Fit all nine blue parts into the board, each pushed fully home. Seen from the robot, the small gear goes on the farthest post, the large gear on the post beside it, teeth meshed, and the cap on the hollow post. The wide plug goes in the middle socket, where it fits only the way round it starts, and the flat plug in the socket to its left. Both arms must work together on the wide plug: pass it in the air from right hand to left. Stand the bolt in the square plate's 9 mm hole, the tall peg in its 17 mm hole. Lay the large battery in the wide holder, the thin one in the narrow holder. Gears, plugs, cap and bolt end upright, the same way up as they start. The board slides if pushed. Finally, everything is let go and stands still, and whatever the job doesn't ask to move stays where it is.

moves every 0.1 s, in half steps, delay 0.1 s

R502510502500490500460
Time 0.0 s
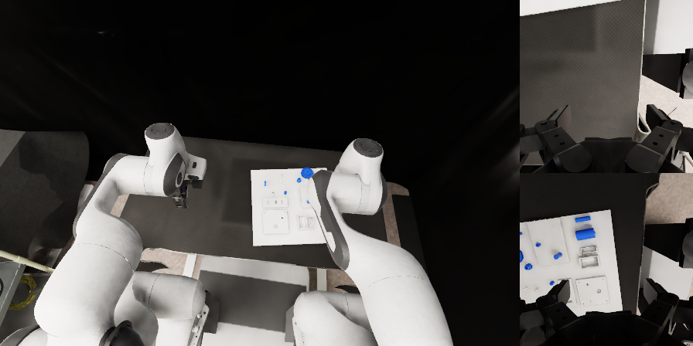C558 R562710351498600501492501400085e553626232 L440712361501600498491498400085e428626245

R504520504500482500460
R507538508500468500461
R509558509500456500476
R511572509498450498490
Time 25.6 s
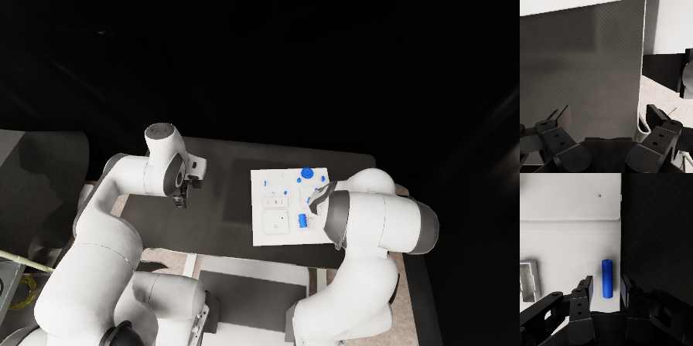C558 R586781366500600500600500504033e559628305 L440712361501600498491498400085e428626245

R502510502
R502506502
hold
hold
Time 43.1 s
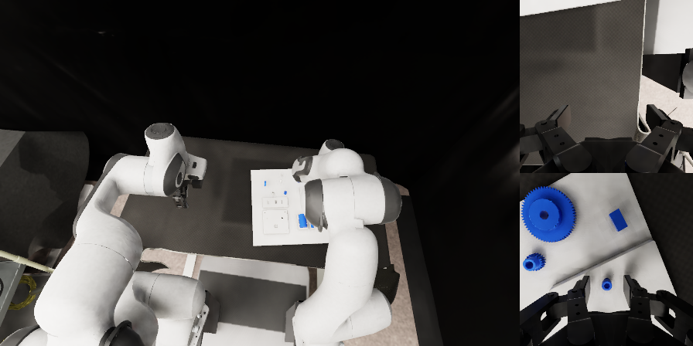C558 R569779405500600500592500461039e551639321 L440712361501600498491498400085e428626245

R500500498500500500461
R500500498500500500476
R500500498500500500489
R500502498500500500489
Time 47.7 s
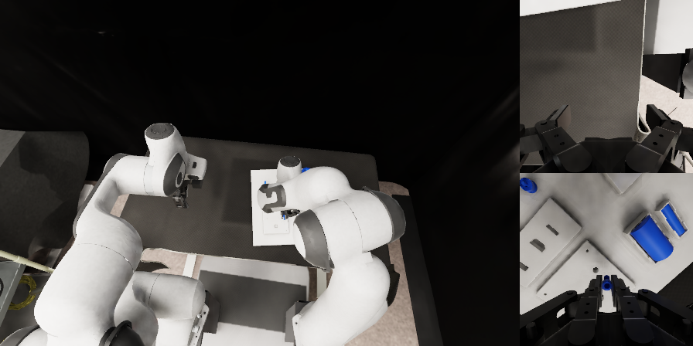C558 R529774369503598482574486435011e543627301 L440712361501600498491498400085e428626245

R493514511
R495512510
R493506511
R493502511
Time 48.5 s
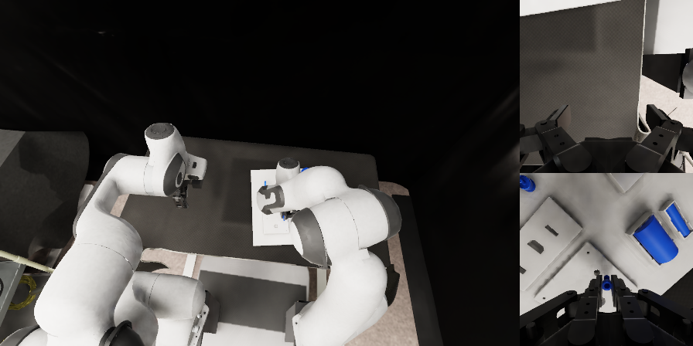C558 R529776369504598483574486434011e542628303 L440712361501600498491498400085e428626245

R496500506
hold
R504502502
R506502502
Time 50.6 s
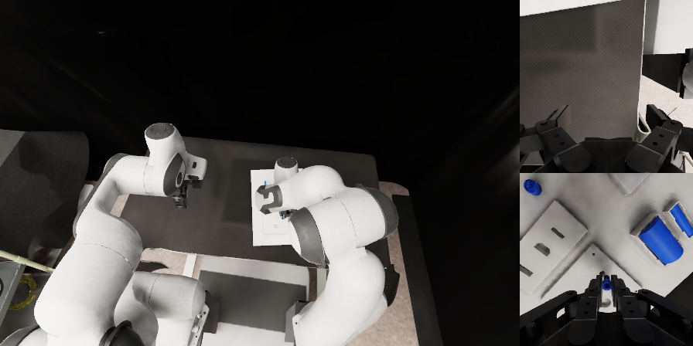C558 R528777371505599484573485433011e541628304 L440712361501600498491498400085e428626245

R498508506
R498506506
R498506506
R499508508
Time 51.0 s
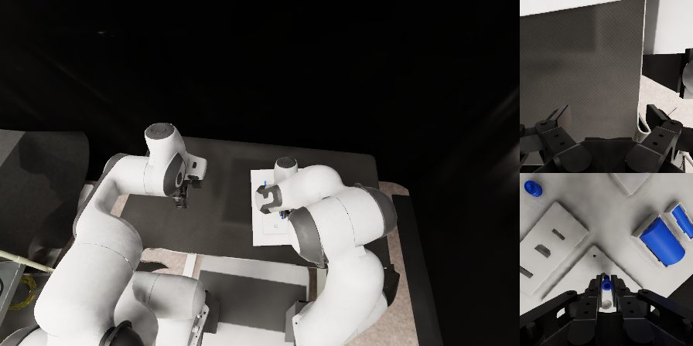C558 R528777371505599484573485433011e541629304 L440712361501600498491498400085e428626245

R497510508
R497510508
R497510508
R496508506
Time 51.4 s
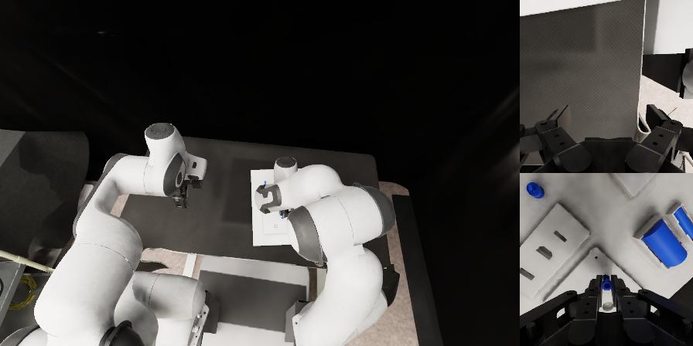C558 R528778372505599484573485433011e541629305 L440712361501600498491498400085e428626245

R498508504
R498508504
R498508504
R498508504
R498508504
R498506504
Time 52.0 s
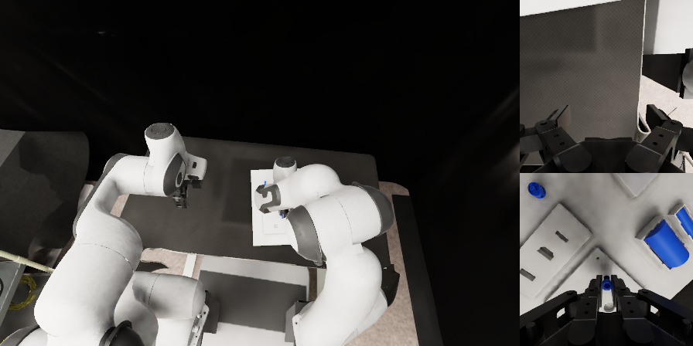C558 R528779372506598483573485434011e540630305 L440712361501600498491498400085e428626245

R500500504
R500498504
R500498504
R500498504
R500498504
R500498504
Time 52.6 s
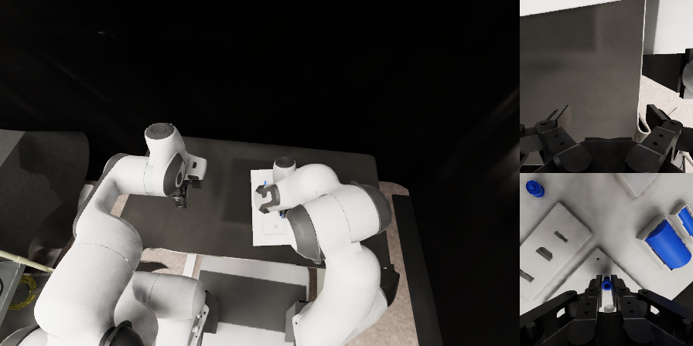C558 R528779372506598483573484434011e540630306 L440712361501600498491498400085e428626245

R500498504
R500498504
R498498504
R498498504
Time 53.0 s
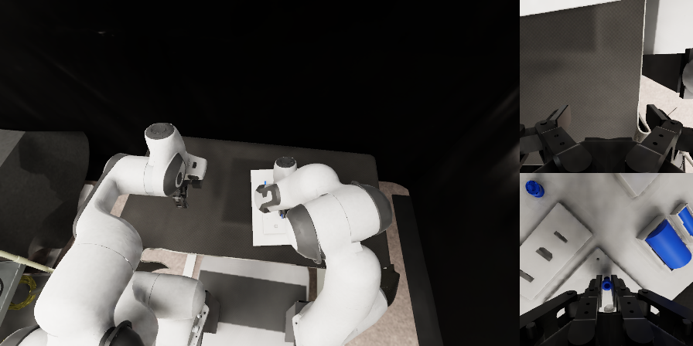C558 R528779372505598483573485434011e540630306 L440712361501600498491498400085e428626245

R498498504
R500498500508500501490
R500498498516500503490
R502498496522500504490
R502498494529500506490
R502496494531500506490
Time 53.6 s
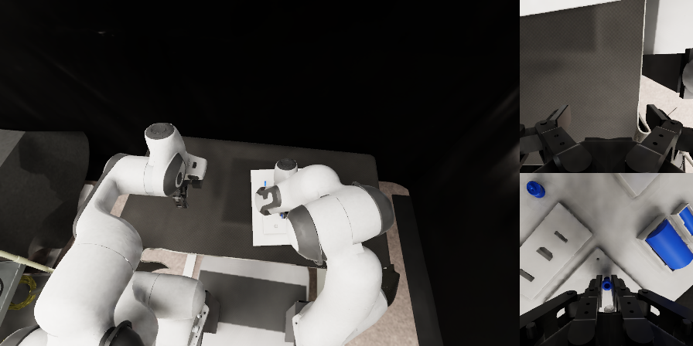C558 R528779372504599489574490433011e541629305 L440712361501600498491498400085e428626245

R502494494531500506490
R500494496522502504490
R500496496514502503490
R500498498508502501490
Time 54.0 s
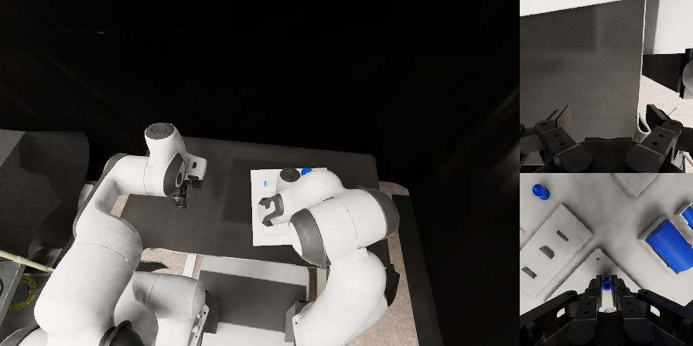C558 R528780371502600499574498433011e542628303 L440712361501600498491498400085e428626245

R500500498506502502490
hold
R500502498
hold
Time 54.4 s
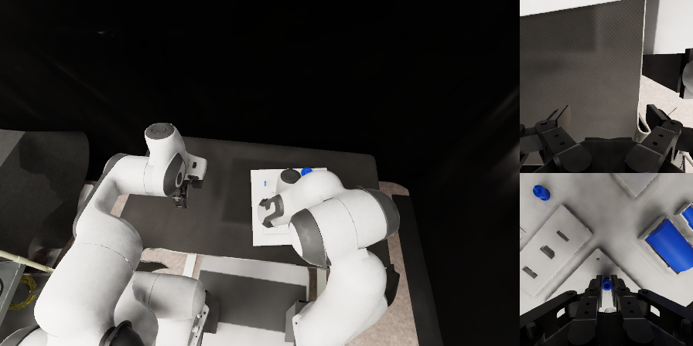C558 R528780371501600500574499432011e542628303 L440712361501600498491498400085e428626245

hold
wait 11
R500502498504500500529
R500502498504500500529
R500502498504500500529
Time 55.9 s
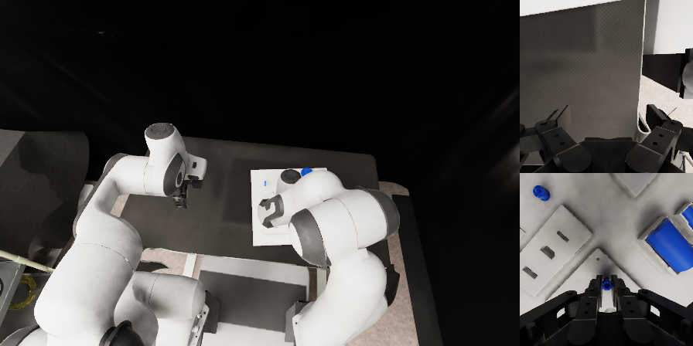C558 R528779373501600502573500432021e542628303 L440712361501600498491498400085e428626245

R501504488500500500519
R500506480496500498507
R498504480
R498504480
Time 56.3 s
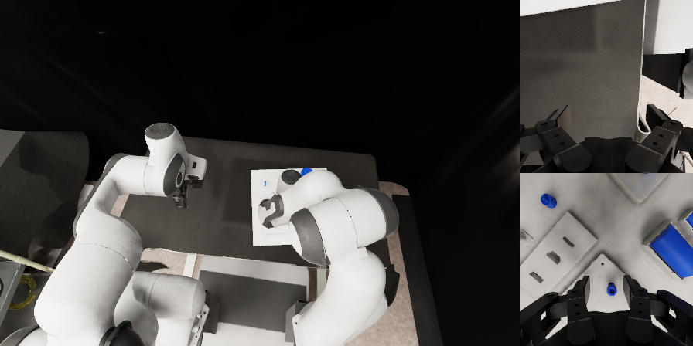C558 R529780373501600503573501432040e542628303 L440712361501600498491498400085e428626245

R497500482
R497498486
R495496490
R498494496
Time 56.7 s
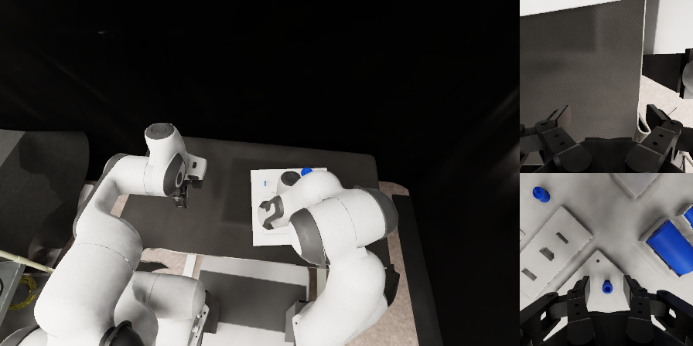C558 R528781371501600501574500433040e541628303 L440712361501600498491498400085e428626245

R500494498
R502494500
R502492500
R502494502
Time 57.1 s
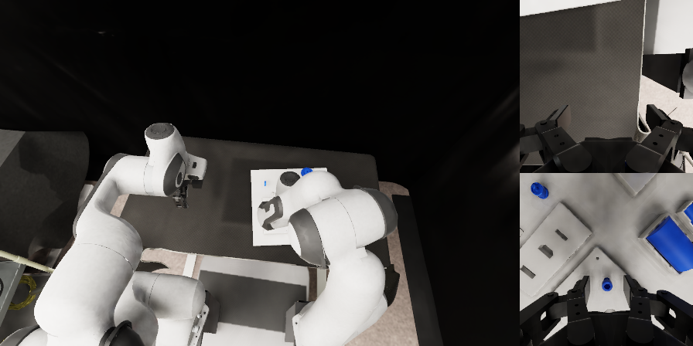C558 R528781371501600501573500432040e541628303 L440712361501600498491498400085e428626245

R500494500
R500490500
R500486500
R500478500
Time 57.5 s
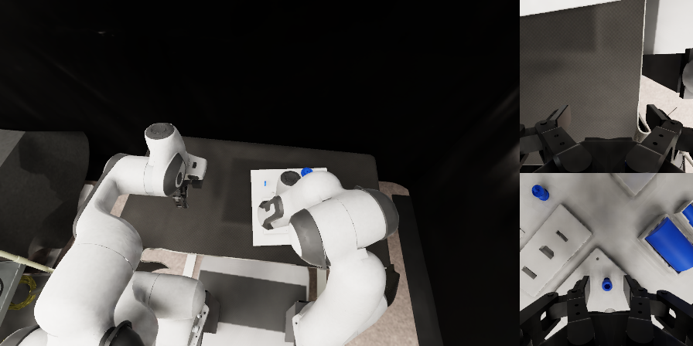C558 R528780371501600501573500432040e542627302 L440712361501600498491498400085e428626245

R500470500
R502460498
R502452498
R517440507
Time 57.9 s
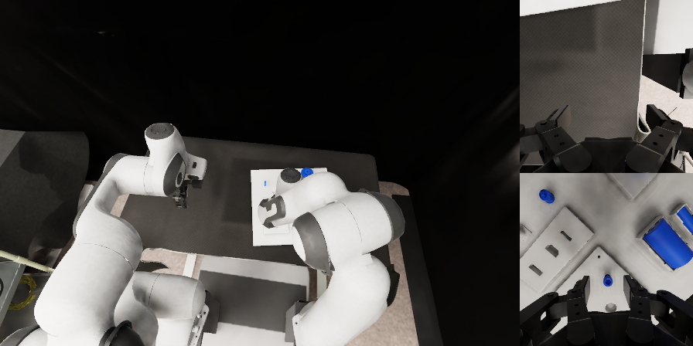C558 R528775372501600501573499432040e544626298 L440712361501600498491498400085e428626245

R533430515
R556438528
R571450541
R576466546500498502500
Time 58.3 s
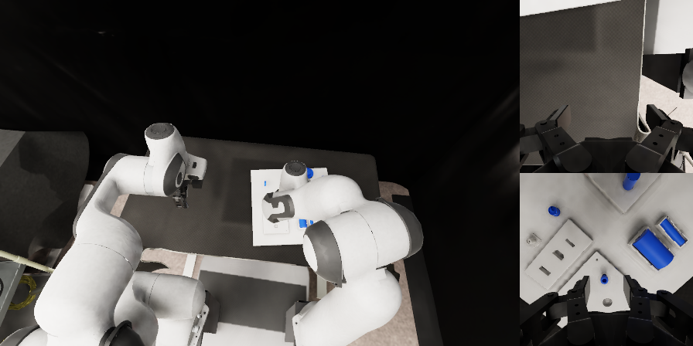C558 R533766374501600501572500431040e549623293 L440712361501600498491498400085e428626245

R582482554
R585496562
R575502558
R569512559
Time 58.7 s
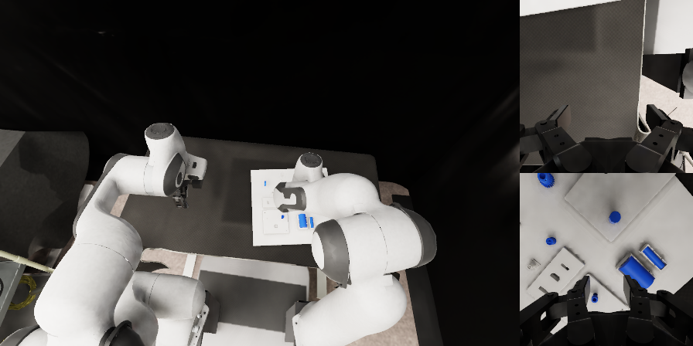C558 R545762379501600502572501431040e552622292 L440712361501600498491498400085e428626245

R561520557
R552526554
R538526545
R529532540
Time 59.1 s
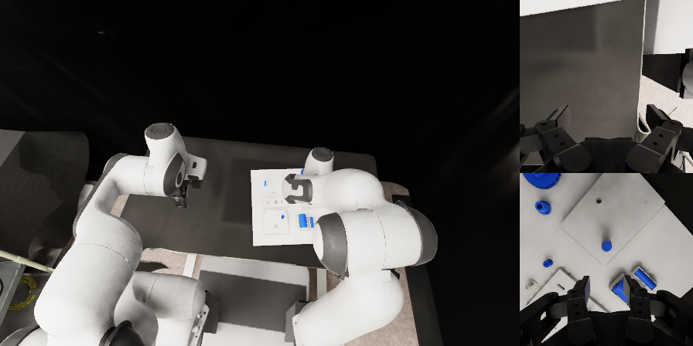C558 R553762384501600502572501431040e553623295 L440712361501600498491498400085e428626245

R525534534
R523534532
R523534532
R521532532
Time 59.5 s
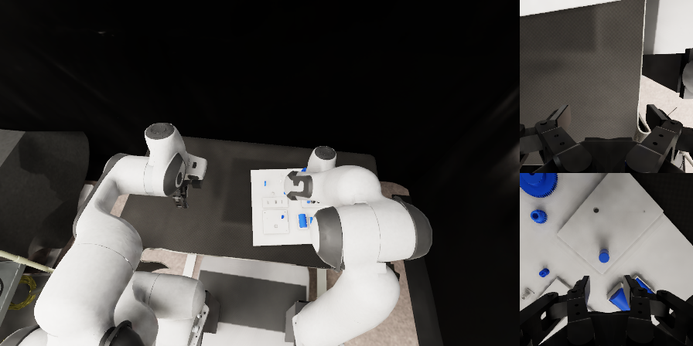C558 R556764386501600501572500431040e552624298 L440712361501600498491498400085e428626245

R519532533
R517534533
R514536531
R512534529
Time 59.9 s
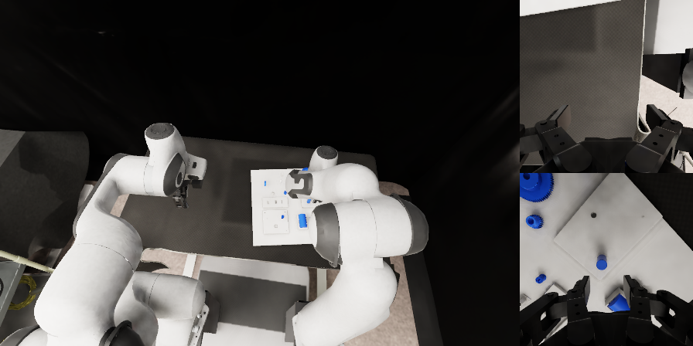C558 R558765387501600500572499431040e552625300 L440712361501600498491498400085e428626245

R510530529
R506526528
R504522526
R504520526
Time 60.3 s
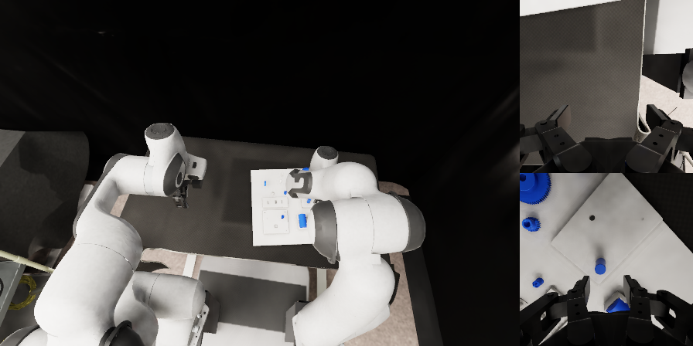C558 R559767387501600500572499431040e551626302 L440712361501600498491498400085e428626245

R504520526
R504520522
R503516516
R501510508
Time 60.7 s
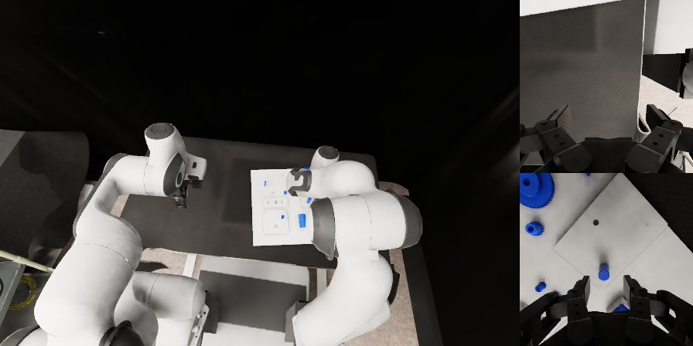C558 R559769390500600501573500432040e551627304 L440712361501600498491498400085e428626245

R498502504
R496496500
R498492498
R498492496
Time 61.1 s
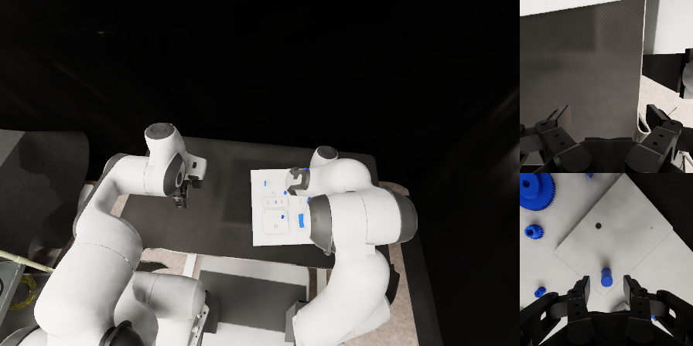C558 R559770391501600501573500432040e550628306 L440712361501600498491498400085e428626245

R500492494
R500494494
R500494494
R500494494
R500494494
R500494494
R499496492
R499498492
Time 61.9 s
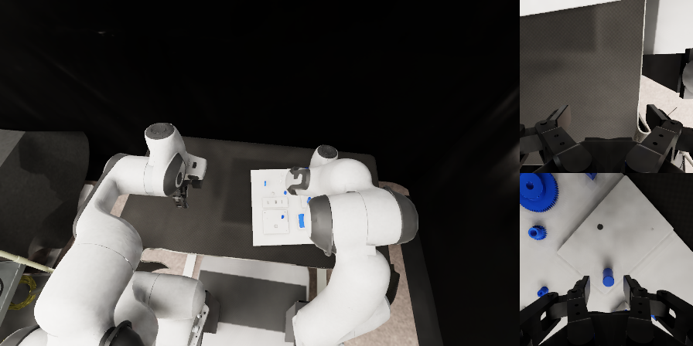C558 R559769391500600501573501432040e550628305 L440712361501600498491498400085e428626245

R499500490
R499502492
R500502496
hold
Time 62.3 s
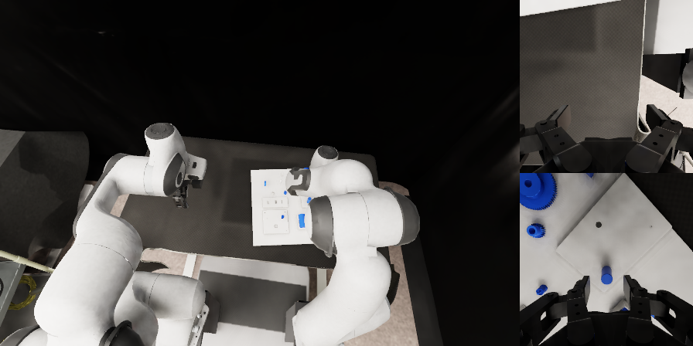C558 R559769390500600501573500432040e551628305 L440712361501600498491498400085e428626245

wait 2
R500512500
R500526500
R500526502
R500534504
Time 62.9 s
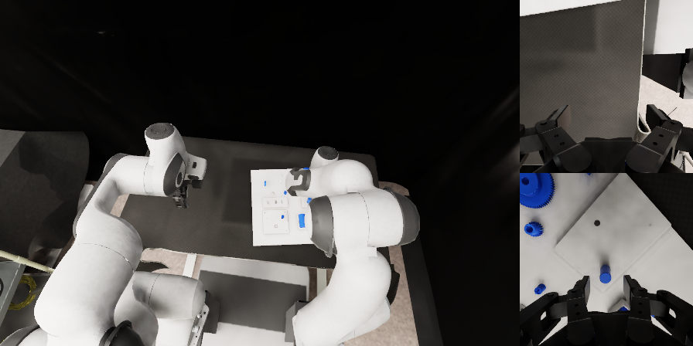C558 R559770389500600500573500432040e551628305 L440712361501600498491498400085e428626245

R501538508
R501536510
R503540512
R503538512
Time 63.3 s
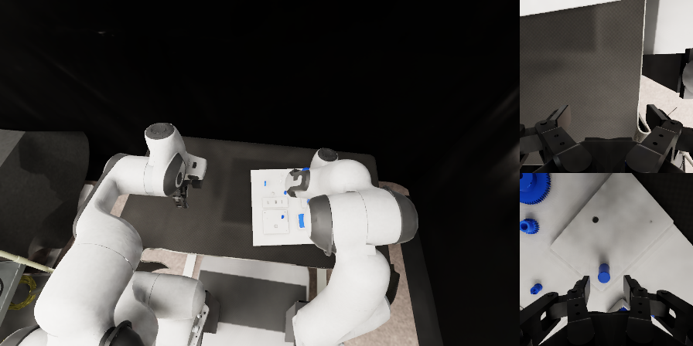C558 R559772389500600500573500432040e550629306 L440712361501600498491498400085e428626245

R503538512
R503538514
R501538514
R501538514
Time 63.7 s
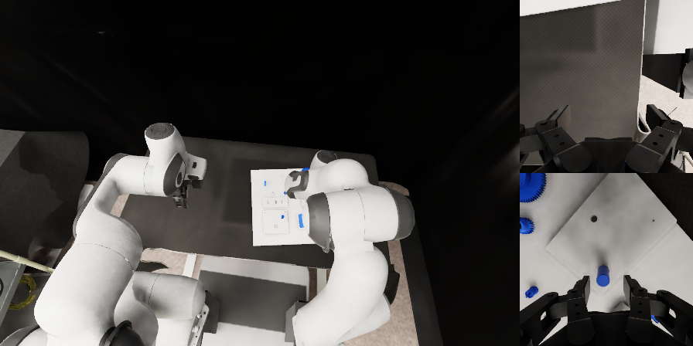C558 R559775388500600500573500432040e550630308 L440712361501600498491498400085e428626245

R501532514
R501526516
R503522516
R501518516
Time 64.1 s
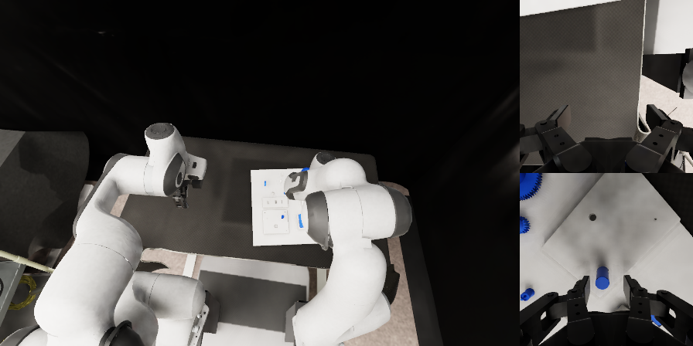C558 R559777388500600500573500432040e550630310 L440712361501600498491498400085e428626245

R501518518
R501518516
R501518516
R501514514
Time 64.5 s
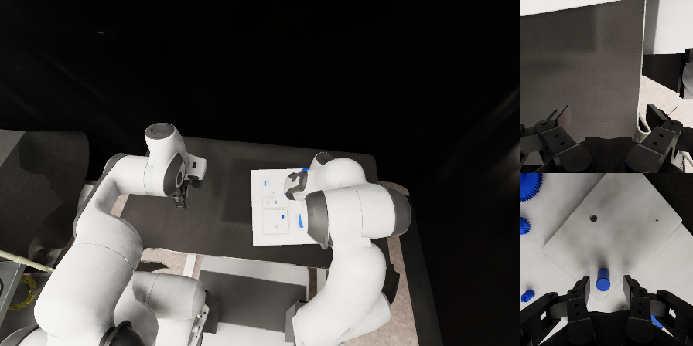C558 R559778389500600501573501432040e549631311 L440712361501600498491498400085e428626245

R501510512
R501504508
R500498504
R500494500
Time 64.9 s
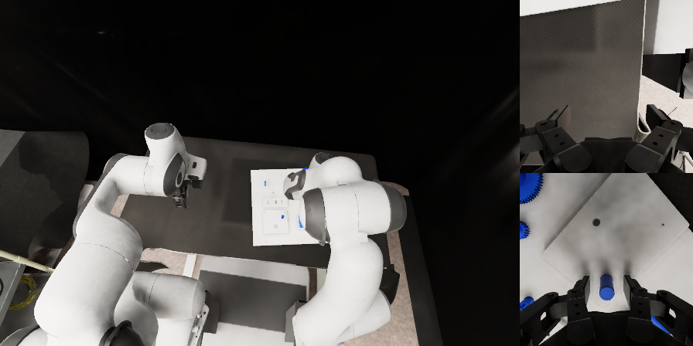C558 R559780390501600501573500432040e549632313 L440712361501600498491498400085e428626245

R500494498
R500494496
R500494496
R500494496
R500494496
R500494496
R500494496
R500494496
R500496496498498502460
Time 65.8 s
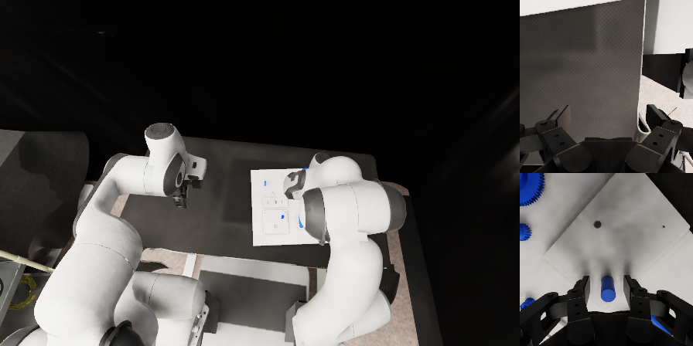C558 R559779391501600501573500432040e549633313 L440712361501600498491498400085e428626245

R500496494498498502460
R500498494498500502461
R498500494498500500476
R496502496498500500485
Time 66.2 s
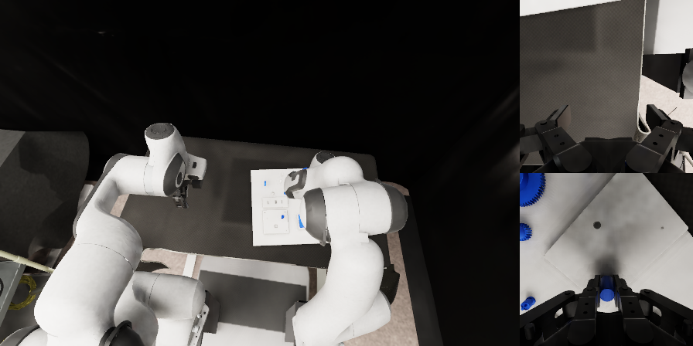C558 R559779391500600501574500432015e549632312 L440712361501600498491498400085e428626245

R496502496500500500485
R496502496500500500485
R496502496
R496502496
R496502496
R496502496
R498502496
R498502496
R498502496
R498502496
R498498496
R498494496
R498486496
R498478496
R498466496
R498456496
R498442496
R498432496
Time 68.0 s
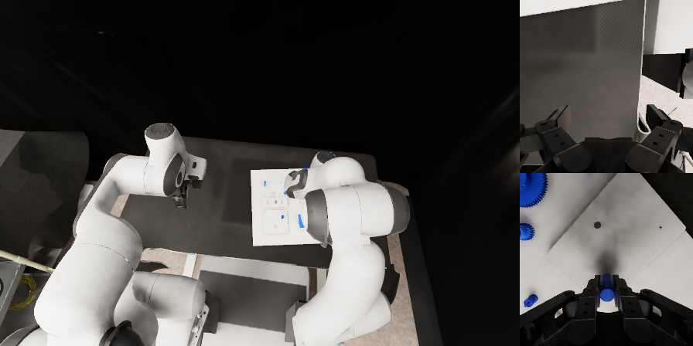C558 R559776390499600501574501432015e550630310 L440712361501600498491498400085e428626245

R478436478496500496490
R461444461494500494490
R467462462495500492490
R462478455495500492490
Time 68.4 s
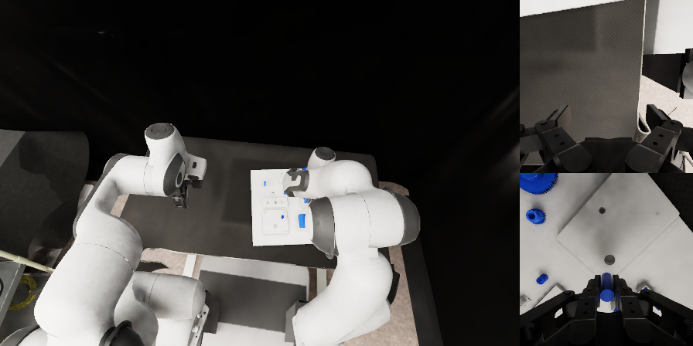C558 R552769386498600498574500433015e550627303 L440712361501600498491498400085e428626245

R460490451495502490490
R456496447495502490490
R469494462497502492490
R465492463497500492490
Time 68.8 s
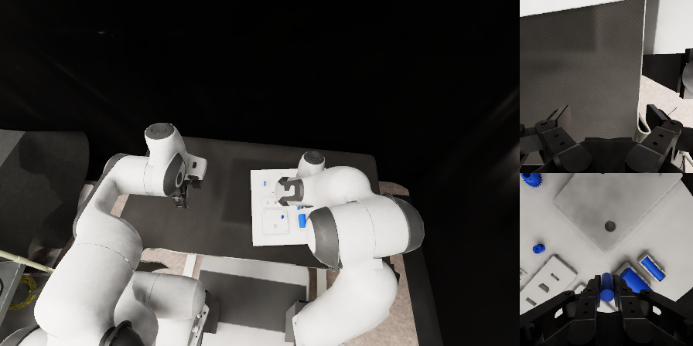C558 R543769377500600494574496433015e550625298 L440712361501600498491498400085e428626245

R461490461495500492490
R452490454495502490490
R463490467497502492490
R461490465497502492490
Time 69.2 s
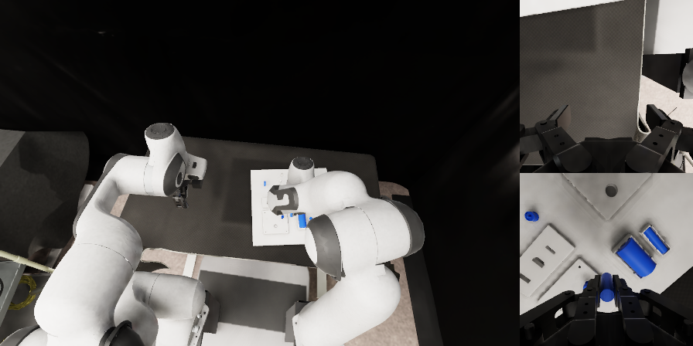C558 R535769369501600491574493433015e548623295 L440712361501600498491498400085e428626245

R459490463497500492490
R461492463497500492490
R461500467499500492490
R468508474499500492490
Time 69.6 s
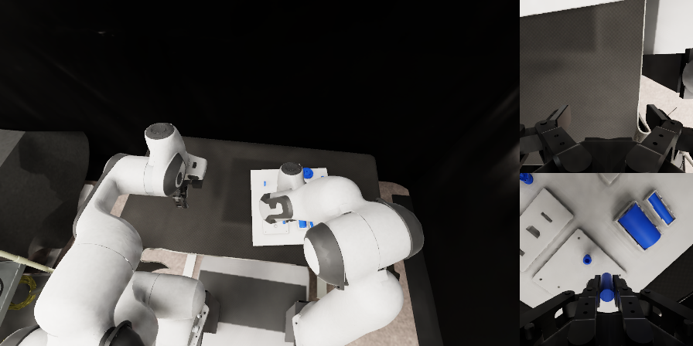C558 R527770361503599488574490434015e547623292 L440712361501600498491498400085e428626245

R479512484502502494490
R490510497502502494490
R495512508504502496490
R495516516506502496490
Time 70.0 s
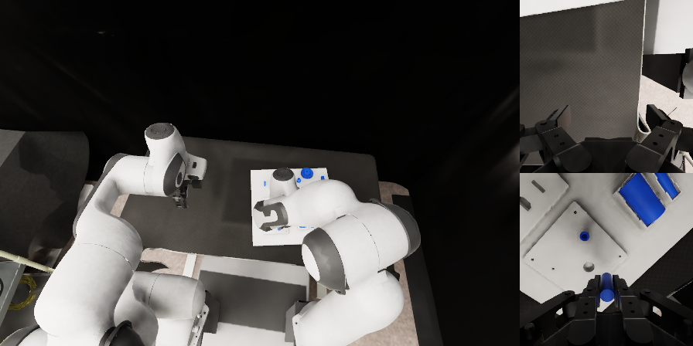C558 R523771356504599485574487434015e546623291 L440712361501600498491498400085e428626245

R495520518506502496490
R494522521506502496490
R496526526506502496490
R497526532504502496490
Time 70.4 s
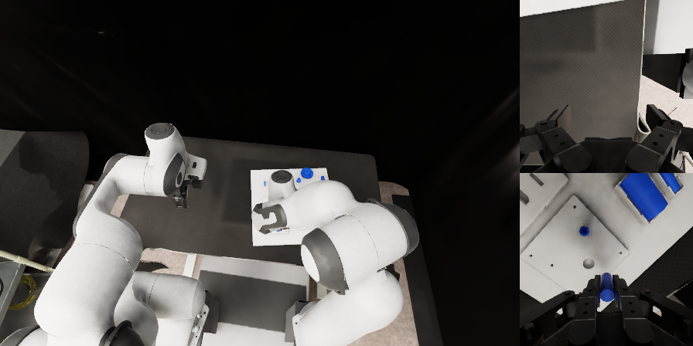C558 R522773355504599486574488434015e546623292 L440712361501600498491498400085e428626245

R497526536504502496490
R497524538
R497518538504504498490
R497514540
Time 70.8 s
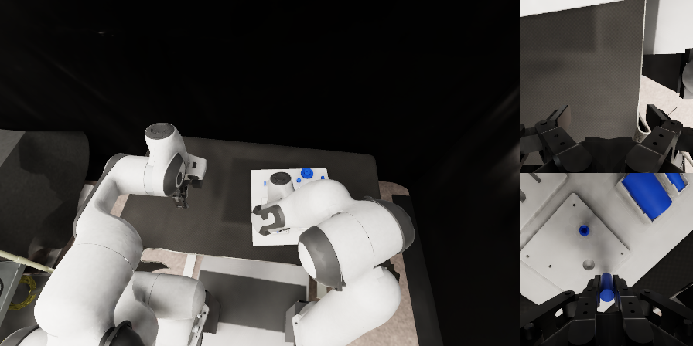C558 R522775355505599486574487434015e545623293 L440712361501600498491498400085e428626245

R497512538
R495510539
R497510538
R497510534
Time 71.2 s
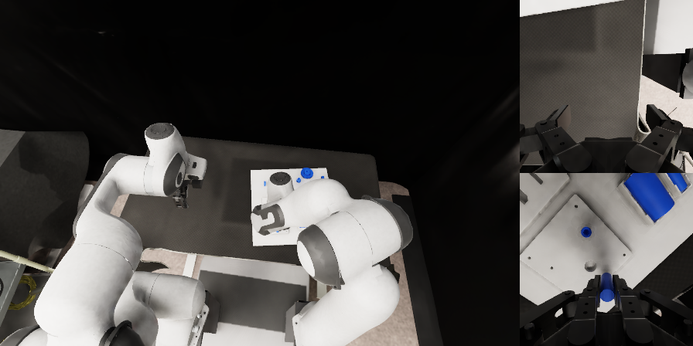C558 R521775357504599487574488434015e544624295 L440712361501600498491498400085e428626245

R500510524
R503508514
R504502506
R504498500
